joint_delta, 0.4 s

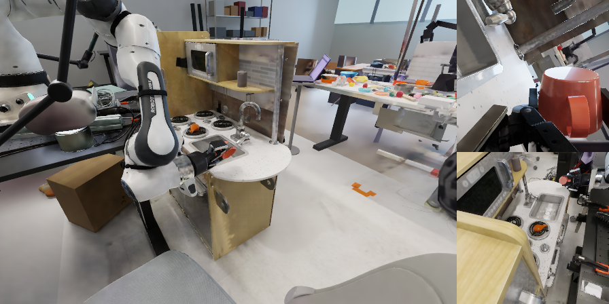R joints -26 86 -34 -92 144 74 -34, 522 -400 87, 97 22 -4, 13 -44 89, 56. Camera 186 -949 447, 46 74 -49, 85 -53 0

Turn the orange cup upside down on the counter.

R496509505524499524778460
